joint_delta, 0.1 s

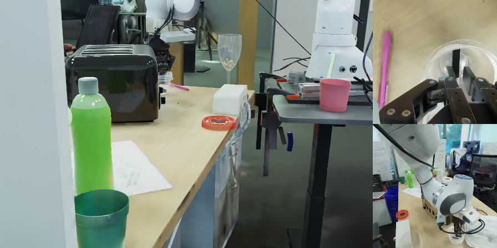R joints -16 35 8 -121 -12 156 40, 562 -61 45, 0 0 -100, 64 77 0, 18. Camera 355 1415 344, 7 -95 -29, -100 -8 0

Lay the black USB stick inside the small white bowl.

R500500500500500500500507
